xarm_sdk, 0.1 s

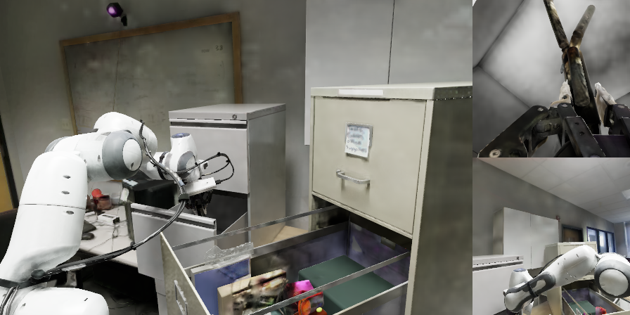R 722 237 290, 29 5 -96, -72 67 -18, 32. Camera -182 -556 795, 81 54 -23, 55 -84 -3
arm.set_servo_cartesian([722.4, 237.0, 289.5, -169.2, 13.1, -130.3])
arm.set_gripper_position(306)

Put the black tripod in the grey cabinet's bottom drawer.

arm.set_servo_cartesian([738.6, 239.5, 252.8, -170.9, 14.6, -128.1])
arm.set_gripper_position(0)
